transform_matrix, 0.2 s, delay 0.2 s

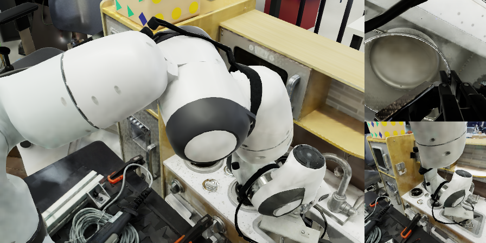R 599 -176 60, 11 9 -99, -48 87 3, 6. Camera -3 -491 958, 48 61 -63, 79 -62 0
matrix: -0.869 -0.483 0.105 0.599 -0.475 0.875 0.095 -0.176 -0.138 0.032 -0.990 0.060; gripper: 0.006

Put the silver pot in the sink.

matrix: -0.859 -0.502 0.104 0.599 -0.498 0.865 0.061 -0.178 -0.120 0.001 -0.993 0.054; gripper: 0.000
